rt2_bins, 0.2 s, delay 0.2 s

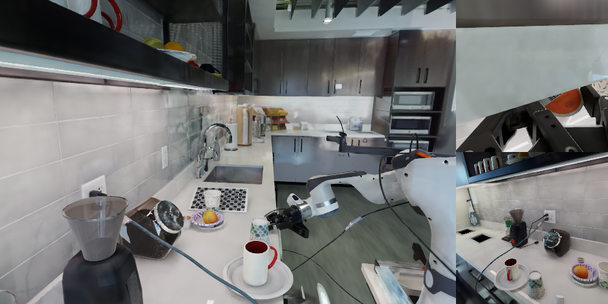R 454 -473 21, 81 56 -19, -55 83 10, 48. Camera 396 632 575, 20 -96 -20, -98 -20 0

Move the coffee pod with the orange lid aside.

0 128 128 128 128 129 129 69
